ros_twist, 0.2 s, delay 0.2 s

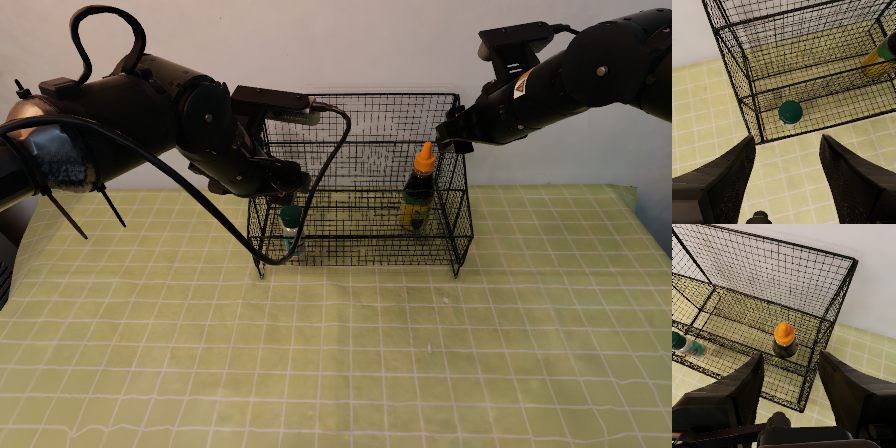R 432 -129 269, 63 23 -74, 34 -94 0, 49. L 377 131 222, 50 -12 -86, -26 -97 -1, 55. Camera 9 32 546, 69 2 -73, 0 -100 -2

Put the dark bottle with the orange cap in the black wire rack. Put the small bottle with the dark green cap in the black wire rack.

right_twist: {linear: {x: 0.000, y: 0.000, z: 0.000}, angular: {x: 0.00, y: 0.00, z: 0.00}}
right_gripper: {position: 0.050}
left_twist: {linear: {x: -0.002, y: 0.002, z: 0.001}, angular: {x: 0.00, y: 0.00, z: 0.00}}
left_gripper: {position: 0.056}
